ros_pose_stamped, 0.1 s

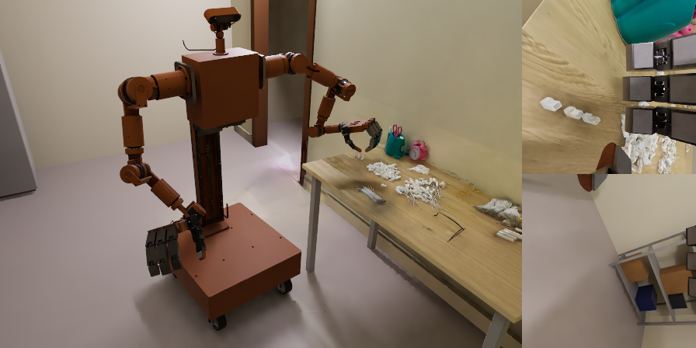R 505 -447 17, 58 15 -80, -16 98 7, 114, tips -129 -30 147, -226 -162 111, -205 -196 107, -176 -221 95. L 296 711 62, 26 -5 -97, 45 89 7, 26, tips -134 66 123, -124 96 123, -99 121 122, -75 145 110. Base. Camera 1586 -912 987, -71 52 -47, 59 81 0
right_pose: {position: {x: 0.5052, y: -0.4469, z: 0.0167}, orientation: {x: -0.066, y: 0.946, z: 0.056, w: 0.312}}
right_gripper: {position: 0.1140}
right_thumb: {thumb_x: -0.1289, thumb_y: -0.0297, thumb_z: 0.1474}
right_index: {index_x: -0.2261, index_y: -0.1621, index_z: 0.1114}
right_middle: {middle_x: -0.2053, middle_y: -0.1959, middle_z: 0.1068}
right_ring: {ring_x: -0.1765, ring_y: -0.2212, ring_z: 0.0948}
left_pose: {position: {x: 0.2965, y: 0.7106, z: 0.0624}, orientation: {x: 0.232, y: 0.964, z: 0.005, w: 0.131}}
left_gripper: {position: 0.0261}
left_thumb: {thumb_x: -0.1345, thumb_y: 0.0657, thumb_z: 0.1228}
left_index: {index_x: -0.1238, index_y: 0.0964, index_z: 0.1226}
left_middle: {middle_x: -0.0986, middle_y: 0.1212, middle_z: 0.1216}
left_ring: {ring_x: -0.0748, ring_y: 0.1452, ring_z: 0.1104}
base: {forward: 0.0000, left: 0.0000, turn_left: 0.000}

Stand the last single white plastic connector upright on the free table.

right_pose: {position: {x: 0.5052, y: -0.4468, z: 0.0167}, orientation: {x: -0.067, y: 0.946, z: 0.056, w: 0.312}}
right_thumb: {thumb_x: -0.1289, thumb_y: -0.0298, thumb_z: 0.1473}
right_index: {index_x: -0.2255, index_y: -0.1618, index_z: 0.1119}
right_middle: {middle_x: -0.2050, middle_y: -0.1957, middle_z: 0.1071}
right_ring: {ring_x: -0.1763, ring_y: -0.2211, ring_z: 0.0949}
left_pose: {position: {x: 0.3255, y: 0.6942, z: 0.0692}, orientation: {x: 0.173, y: 0.979, z: 0.012, w: 0.109}}
left_gripper: {position: 0.0250}
left_thumb: {thumb_x: -0.1344, thumb_y: 0.0657, thumb_z: 0.1228}
left_middle: {middle_x: -0.0993, middle_y: 0.1219, middle_z: 0.1218}
left_ring: {ring_x: -0.0745, ring_y: 0.1449, ring_z: 0.1103}
base: {forward: 0.0000, left: 0.0000, turn_left: 0.002}
